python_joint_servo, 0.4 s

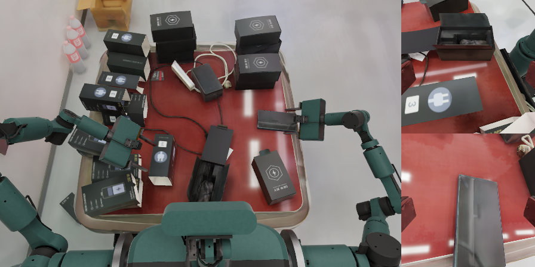R joints 149 -58 52 72 83 -69 107, 553 -345 116, 34 66 -67, 93 -12 35, 86. L joints -60 67 90 -114 -32 -57 -40, 359 186 247, -20 -74 -64, -96 27 0, 86. Camera -38 11 1183, 46 0 -89, -2 -100 -1
right.servo_j([2.592, -1.017, 0.906, 1.251, 1.444, -1.204, 1.867])
right.gripper.move(0.086)
left.servo_j([-1.052, 1.177, 1.579, -1.994, -0.556, -0.997, -0.698])
left.gripper.move(0.086)

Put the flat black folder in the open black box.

right.servo_j([2.680, -1.235, 1.028, 1.094, 1.040, -1.338, 1.904])
